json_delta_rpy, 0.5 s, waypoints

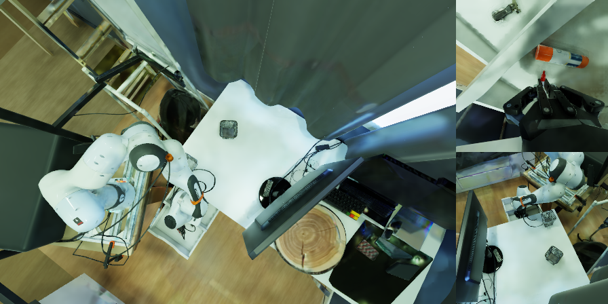R 406 -22 -115, 31 17 -94, -46 89 1, 12. Camera 543 128 1143, -2 16 -99, 99 13 0

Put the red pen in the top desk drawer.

{"arm": {"position": {"x": 1.6, "y": -2.5, "z": -8.1}, "rotation": {"roll": -1.3, "pitch": 0.2, "yaw": -0.1}, "grip": 0.00}}
